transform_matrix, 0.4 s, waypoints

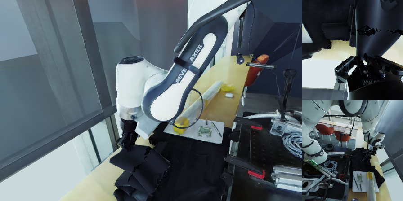R 670 274 124, 20 1 -98, -12 99 -2, 21. Camera 318 568 515, 56 -72 -41, -81 -58 -9
matrix: -0.972 -0.119 0.203 0.670 -0.120 0.993 0.006 0.274 -0.203 -0.018 -0.979 0.124; gripper: 0.021

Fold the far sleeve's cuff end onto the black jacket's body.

matrix: -0.989 -0.137 0.057 0.680 -0.137 0.991 0.009 0.269 -0.058 0.001 -0.998 0.092; gripper: 0.000
